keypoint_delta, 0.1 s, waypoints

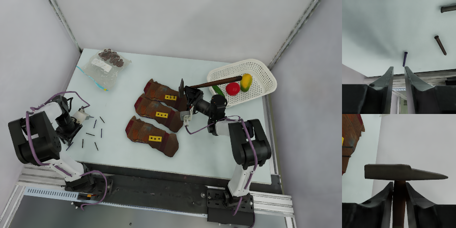R 90 791 536, -81 9 58, -7 -100 6, 20. L -477 925 324, -13 99 -11, 88 6 -47, 18. Camera 955, 2 89 46, 100 -2 0

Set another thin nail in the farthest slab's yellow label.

R500500500499480501501519499 L503503504503501497496500503
